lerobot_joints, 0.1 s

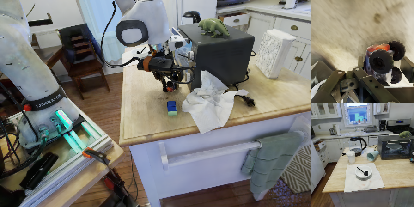R joints -19 15 -9 -146 25 170 -65, 420 -245 23, 17 -4 -98, -24 97 -8, 59. Camera -27 -644 392, 51 61 -61, 69 -71 -12
{"j1.pos": -18.6, "j2.pos": 15.0, "j3.pos": -9.1, "j4.pos": -146.4, "j5.pos": 24.6, "j6.pos": 170.0, "j7.pos": -65.2, "grip.pos": 67}

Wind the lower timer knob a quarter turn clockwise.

{"j1.pos": -19.4, "j2.pos": 13.5, "j3.pos": -8.3, "j4.pos": -148.1, "j5.pos": 25.0, "j6.pos": 170.4, "j7.pos": -67.2, "grip.pos": 83}
